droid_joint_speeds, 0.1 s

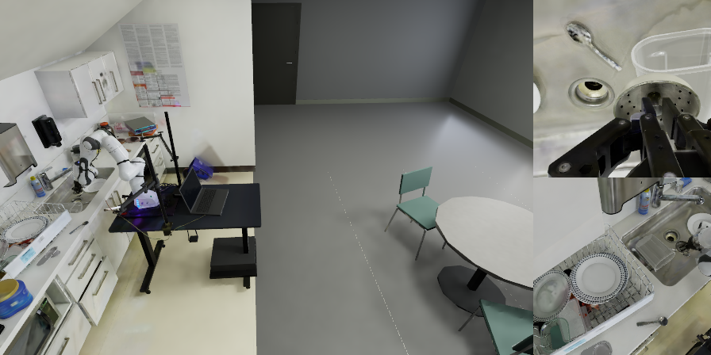R joints -14 28 -1 -133 -12 186 9, 597 -148 67, 40 -10 -91, 24 97 0, 14. Camera -948 1936 1553, -5 -83 -56, -100 6 0

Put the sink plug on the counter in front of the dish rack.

[0.13, -0.19, -0.06, -0.23, 0.01, 0.04, 0.00, 1.00]
